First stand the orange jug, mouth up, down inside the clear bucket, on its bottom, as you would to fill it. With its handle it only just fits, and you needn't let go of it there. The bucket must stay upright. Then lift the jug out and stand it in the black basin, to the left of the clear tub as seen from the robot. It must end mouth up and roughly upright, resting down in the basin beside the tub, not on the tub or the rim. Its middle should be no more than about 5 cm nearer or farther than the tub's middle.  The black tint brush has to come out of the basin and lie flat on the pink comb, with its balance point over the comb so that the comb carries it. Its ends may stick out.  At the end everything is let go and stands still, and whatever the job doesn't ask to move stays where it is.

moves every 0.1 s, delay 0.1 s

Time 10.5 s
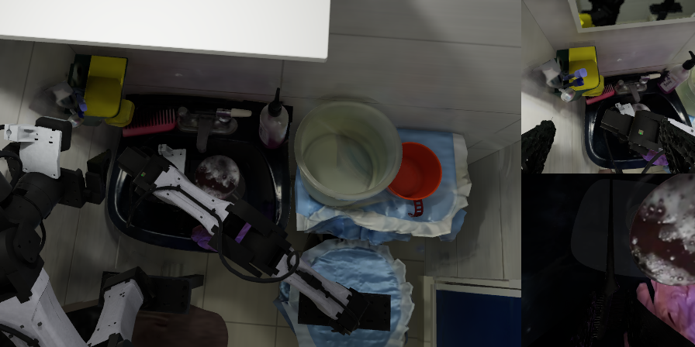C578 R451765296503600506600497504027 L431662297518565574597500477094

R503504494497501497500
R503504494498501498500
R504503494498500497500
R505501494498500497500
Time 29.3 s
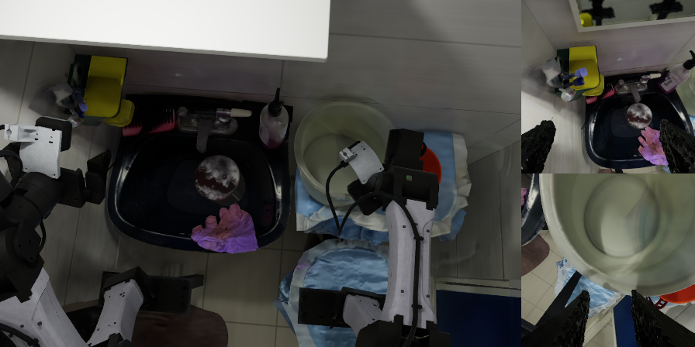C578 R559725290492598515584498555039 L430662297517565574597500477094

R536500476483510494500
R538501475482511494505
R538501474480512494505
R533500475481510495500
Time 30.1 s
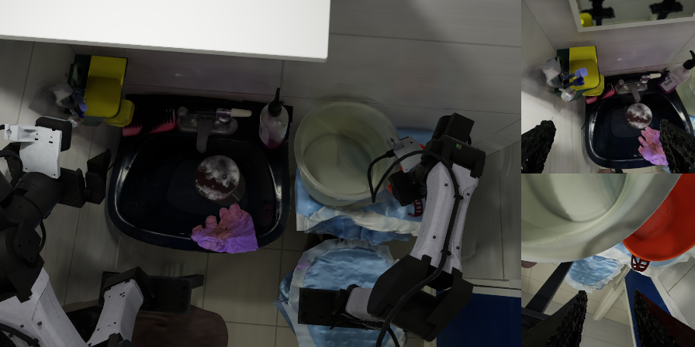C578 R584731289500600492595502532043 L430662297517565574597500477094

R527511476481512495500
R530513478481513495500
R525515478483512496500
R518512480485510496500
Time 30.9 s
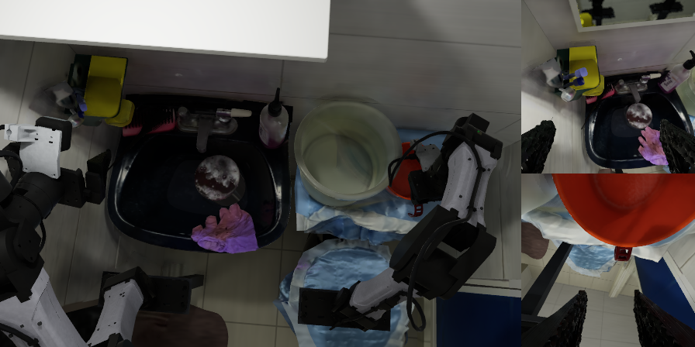C578 R596743286500597474599504515043 L430662297517565574597500477094

R509500488492504496500
R508500488492504496500
R507500487492504496500
R508500487492504497500
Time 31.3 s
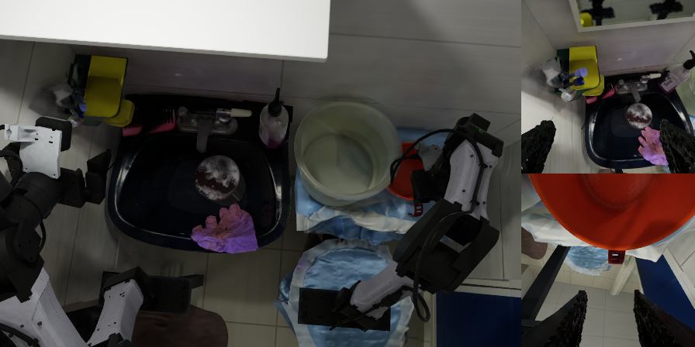C578 R598745286501596472599503513043 L430662297517565574597500477094

R506498487492504497500
R505495487493503497500
R503493487493502497500
R502492487493502497500
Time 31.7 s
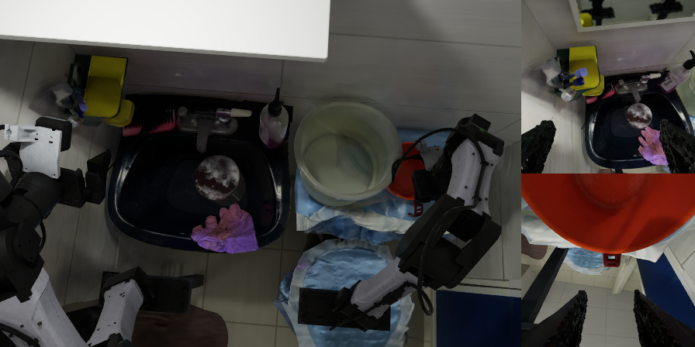C578 R599747286501596471599503511043 L430662297517565574597500477094

R502492487494502497500
R501493487493502498500
R500493487494501499500
R498494489495501500500
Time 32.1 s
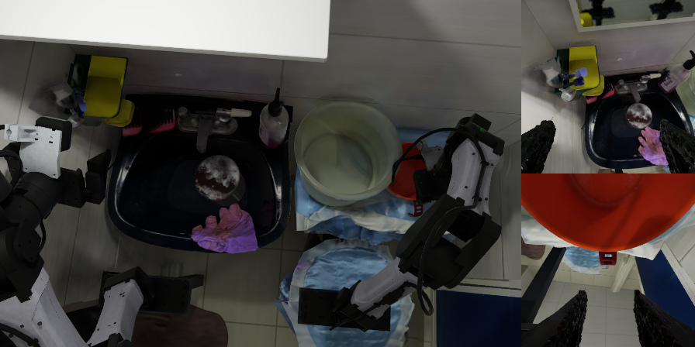C578 R600746286503595470600500510043 L430662297517565574597500477094

R497495490495501501500
R496496493497500501500
R497497496
R498499498
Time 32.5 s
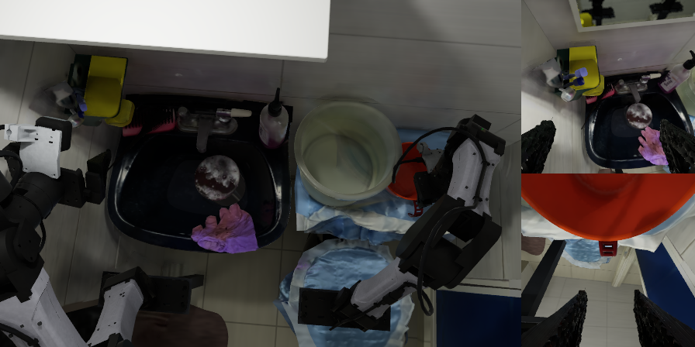C578 R600745283503594466600500509043 L430662297517565574597500477094

hold
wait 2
R499513499
R499524498
R500532497
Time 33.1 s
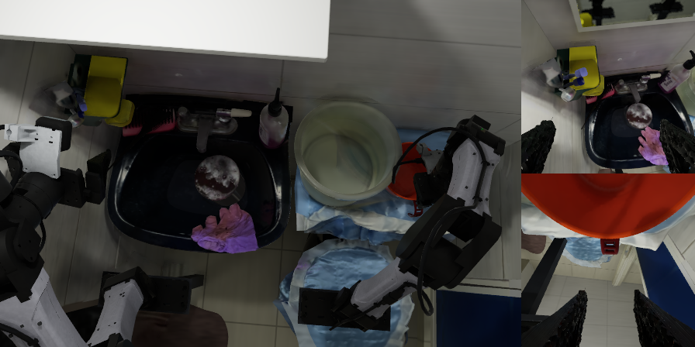C578 R599747282502593465600502509043 L430662297517565574597500477094

R503534501
R505533505
R505531506
R504527506
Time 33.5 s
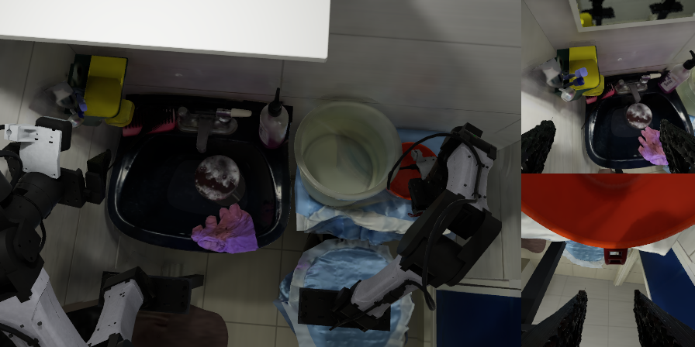C578 R599753281502593464600502509043 L430662297517565574597500477094

R503523505
R502521505
R502521504
R501521504
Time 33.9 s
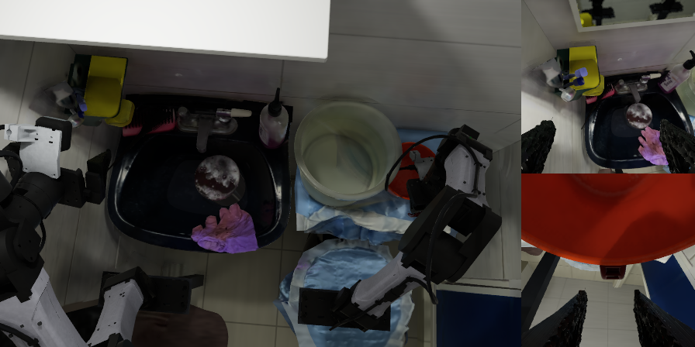C578 R599757282502594465600501509044 L430662297517565574597500477094

R501522504
R501520504
R500517503
R500514503
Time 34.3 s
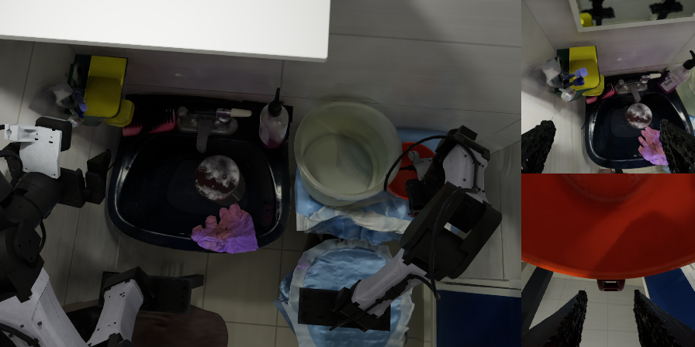C578 R599759282502594465600501509044 L430662297517565574597500477094

R499512502
R499512502
R499512502
R500510502
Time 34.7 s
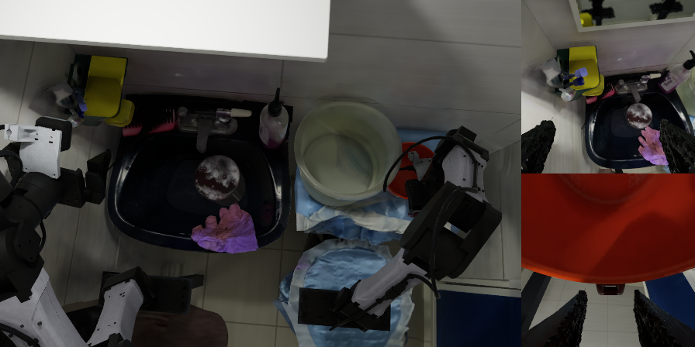C578 R599760282503594465600501509044 L430662297517565574597500477094

R500507503
R500503503
R499501502
hold
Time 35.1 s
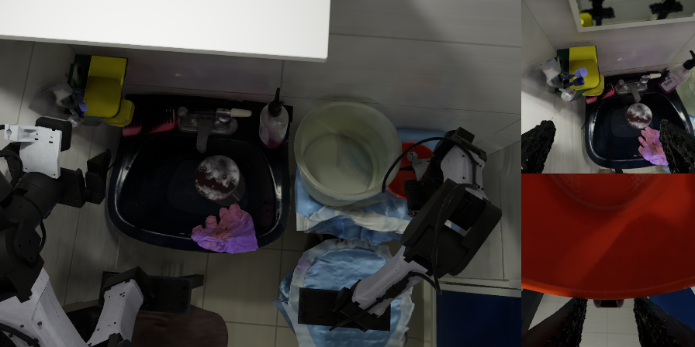C578 R600762283503594466600500509044 L430662297517565574597500477094

hold
hold
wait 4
R499500499500500501460
R499500499499500501460
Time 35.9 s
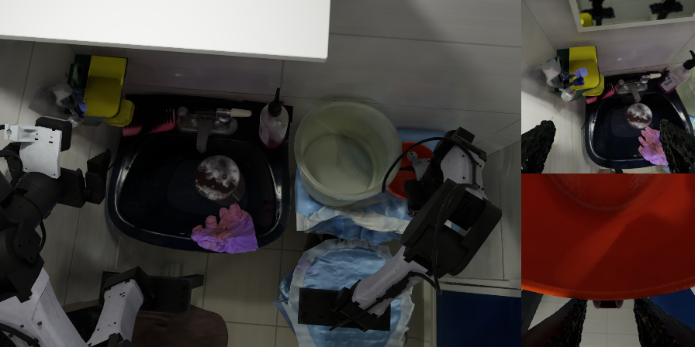C578 R600762283503594466600500509022 L430662297517565574597500477094

R499500499499500501478
R499500499499500500479
R499499499499500500479
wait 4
R514482498500494501490
R529465497501488502490
R539448498502481502490
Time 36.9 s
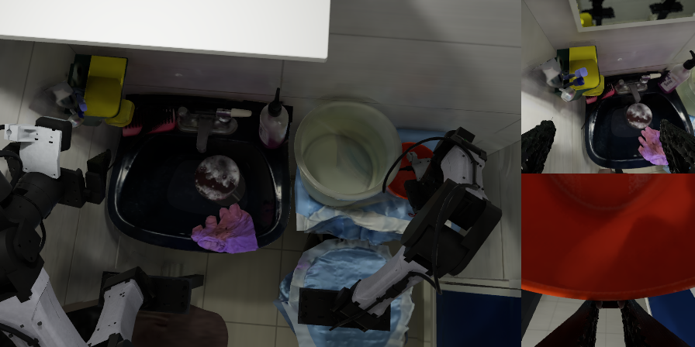C578 R601760282502594466599503513022 L430662297517565574597500477094

R545437500503478500490
R541430499503474499490
R537423499504471499490
R535420498504470498490
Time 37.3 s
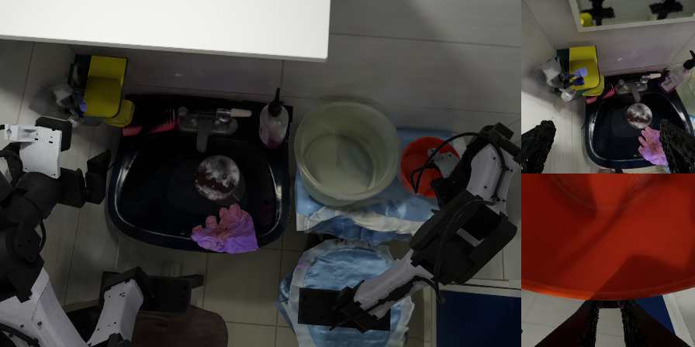C578 R614746284505595471594505533022 L430662297517565574597500477094

R535419496504470498490
R531422495503470498490
R528424495503470499490
R513432498502470499490
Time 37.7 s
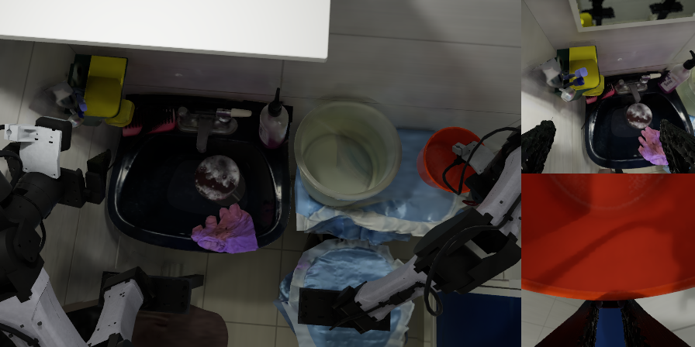C578 R625727286512597479582502557022 L430662297517565574597500477094

R500441502501470499490
R479461507498474499490
R467470512499478498490
R460473518500480495490
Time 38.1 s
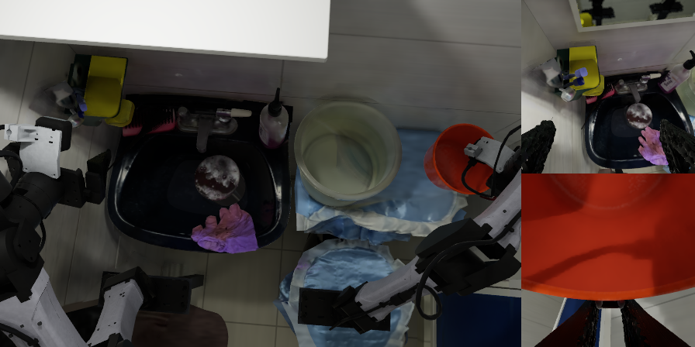C578 R623717288515597481566504575022 L430662297517565574597500477094

R458475517501483494490
R461477514502486493490
R463480514502488493490
R477482508503493493490
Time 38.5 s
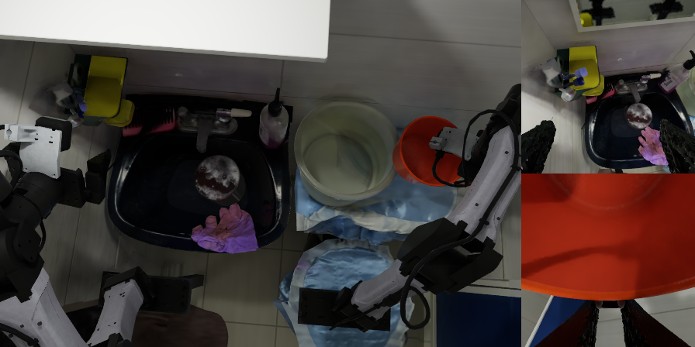C578 R608715295518597483550506586022 L430662297517565574597500477094

R477482510503494492490
R475483511504494492490
R469482514504493491490
R475482511505495492490
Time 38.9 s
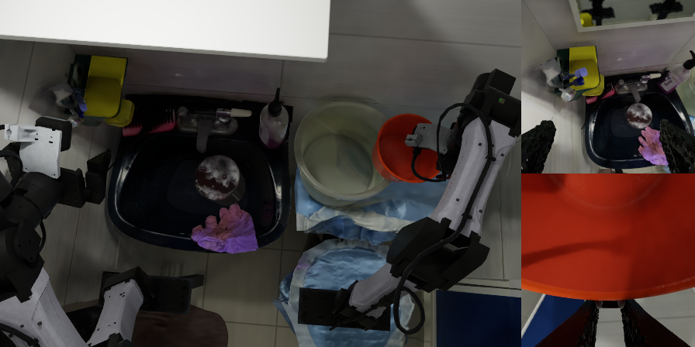C578 R598715300521596483540508591022 L430662297517565574597500477094

R476481512506495492490
R475482511506495493490
R470482514506494492490
R476482511506495493490
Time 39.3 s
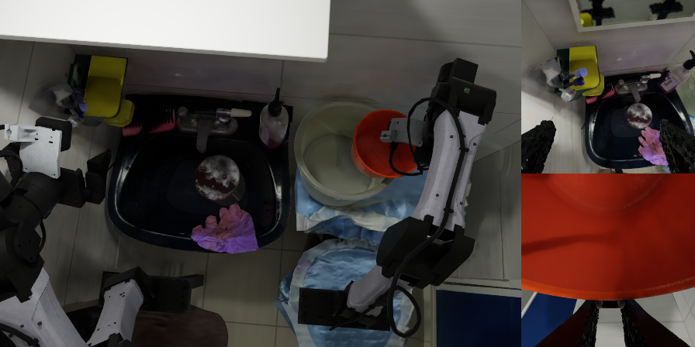C578 R588715305525596485531507595022 L430662297517565574597500477094

R476483511506495493490
R475484511505495493490
R473484513505494493490
R476485512505495494490
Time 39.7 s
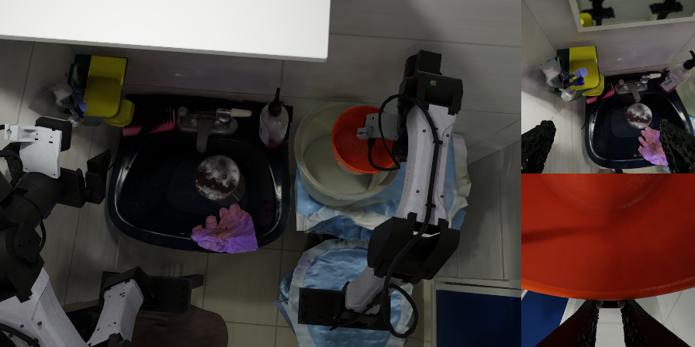C578 R578715309528595488522506597022 L430662297517565574597500477094

R487493508505498495490
R497500506505501495490
R502505505505502495490
R502507506506502496490
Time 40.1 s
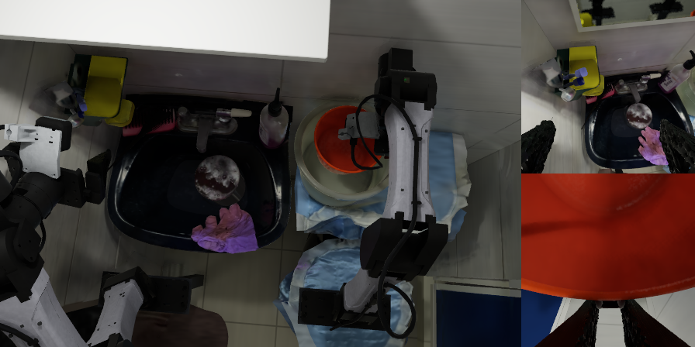C578 R573717309529595487518508598022 L430662297517565574597500477094

R502504510508502496490
R501502512509501496490
R501500513509501495490
R500500512509501496490
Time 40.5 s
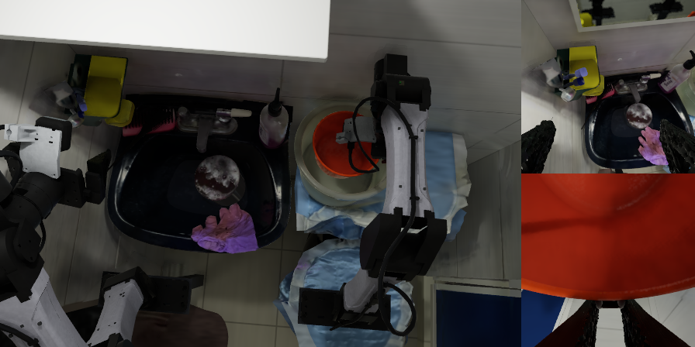C578 R572721309529595486517509598022 L430662297517565574597500477094

R501499512509501496490
R501498511508501496490
R502495511508501496490
R502493510508502496490
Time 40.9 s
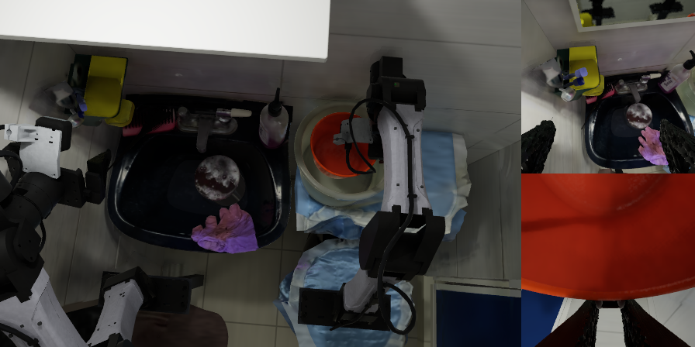C578 R571723310529595487517508598022 L430662297517565574597500477094

R503493509508502496490
R503493509508502496490
R503493509507502496490
R503492509507502496490
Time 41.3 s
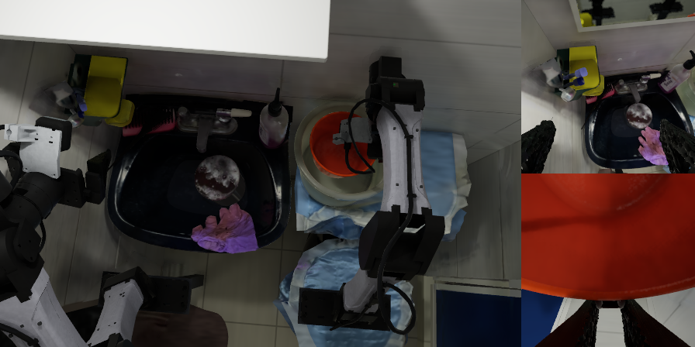C578 R571723310530595488517507598022 L430662297517565574597500477094

R503492507507501496490
R503492506506501497490
R502493503504500498490
R501493501503500499490
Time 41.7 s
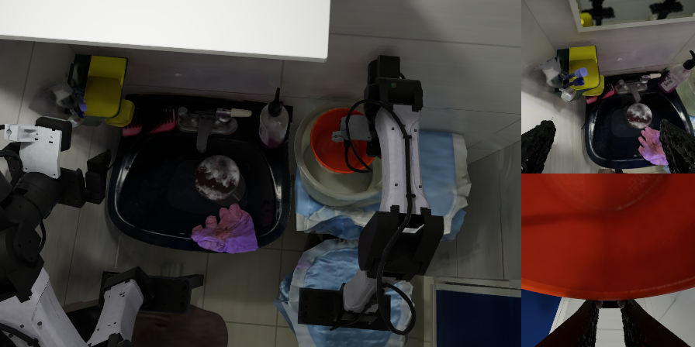C578 R572723312533594491518503598022 L430662297517565574597500477094

R500494500
R500497500
hold
hold
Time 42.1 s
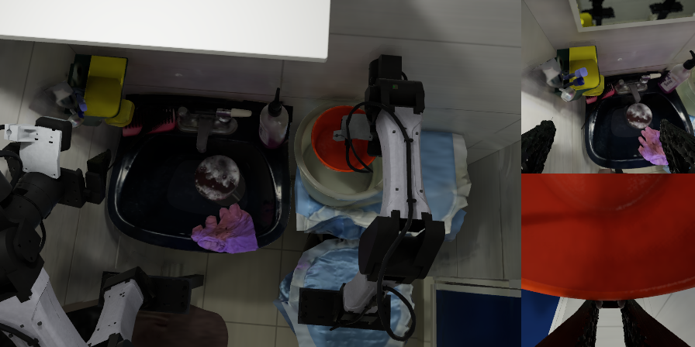C578 R572721312533594493518501598022 L430662297517565574597500477094

hold
R499516500
R499530500
R499528500
R499531504
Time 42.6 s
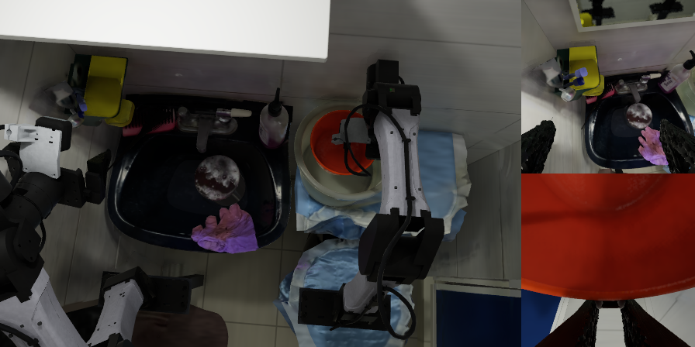C578 R572726311533594491518503598022 L430662297517565574597500477094

R500535507
R499537505
R500541506
R500544508
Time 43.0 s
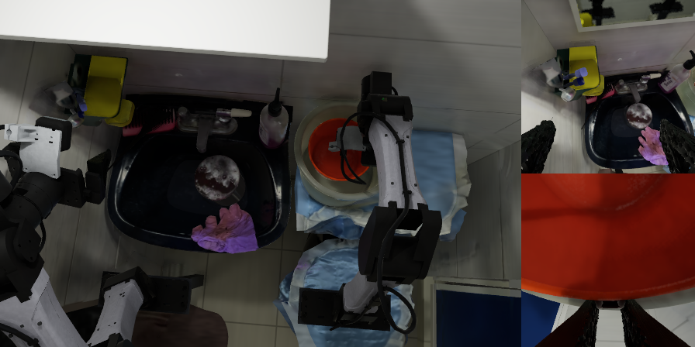C578 R572735310533594492518502598022 L430662297517565574597500477094

R500545507
R499548505
R499546505
R499543504
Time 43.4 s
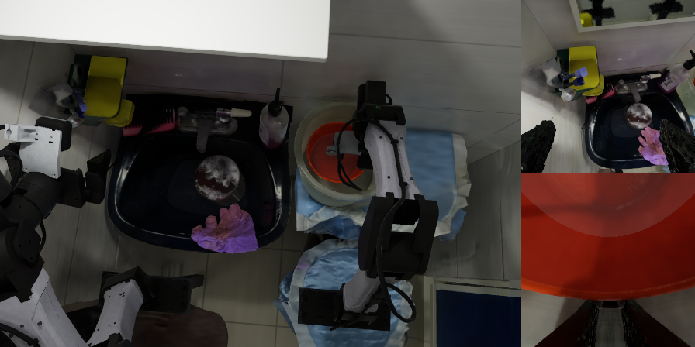C578 R572747311534594494518500598022 L430662297517565574597500477094

R499538503
R499529503
R499526502
R499525500
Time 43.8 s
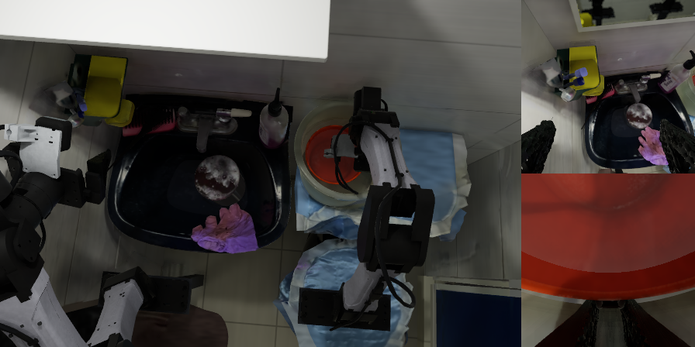C578 R572753312534594495518498598022 L430662297517565574597500477094

R498526498497500501490
R498524496496500501490
R498523496496500501490
R498523496497500501490
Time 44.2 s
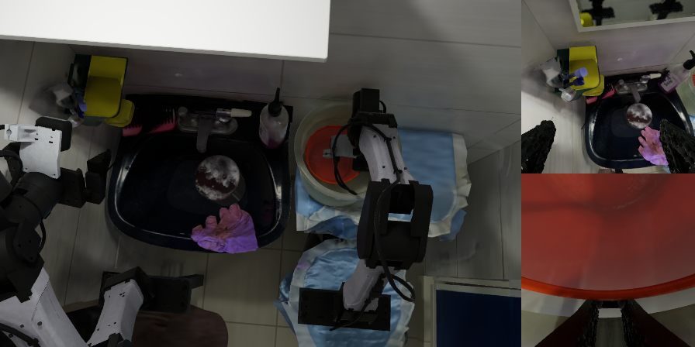C578 R572756313534594496518498598022 L430662297517565574597500477094

R499525495496501501490
R499525495496501502490
R499522496496501502490
R498518495497500502490
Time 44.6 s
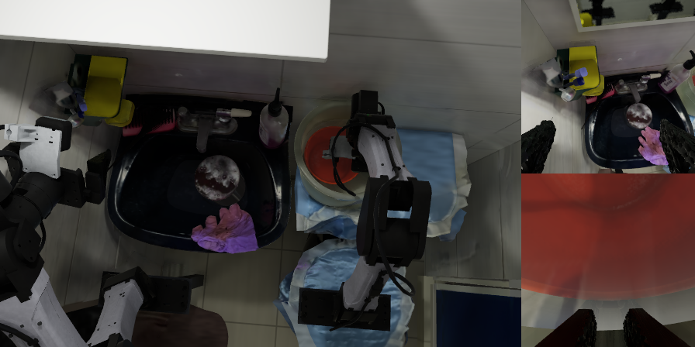C578 R572758313534594496518498598022 L430662297517565574597500477094

R498516495496500502490
R498516494496500502490
R498514495496500502490
R498514495496500502490
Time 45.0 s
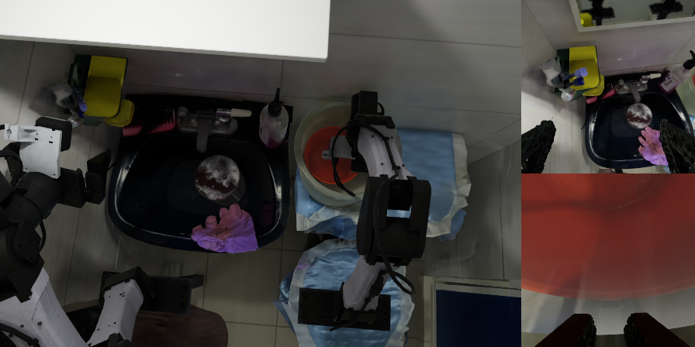C578 R572759313534594496518498598022 L430662297517565574597500477094

R498513495496500501490
R499509496
R499506497
R499506497
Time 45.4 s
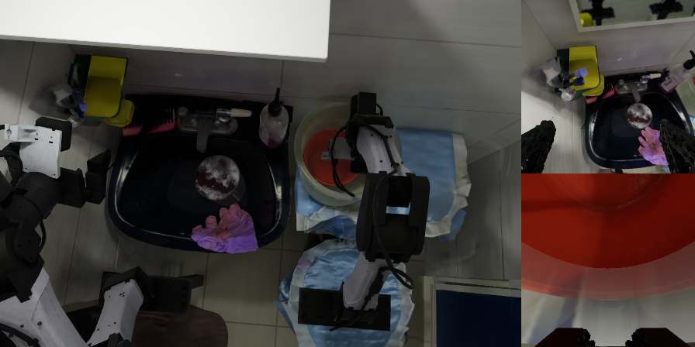C578 R572761312534594494518500598022 L430662297517565574597500477094

R499505498
R499505498
R499505498
R499504498
R499504498
R499504498
R499504498
R499504498
R499504498
R499504498
R499504498
R499480498
R499456498
R499434498
R500414500
R500425499
R499420494
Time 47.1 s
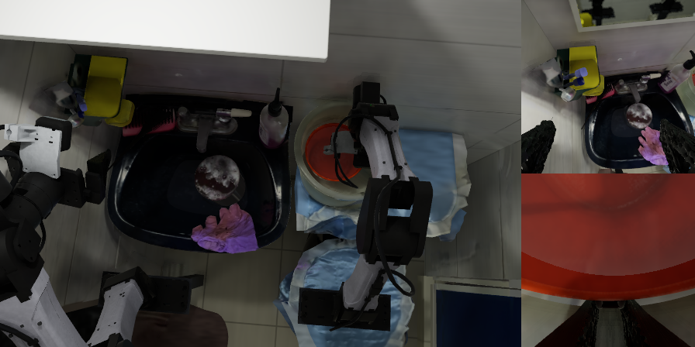C578 R572747315534594494518500598022 L430662297517565574597500477094

R499419488
R499417488
R499416488
R499422484
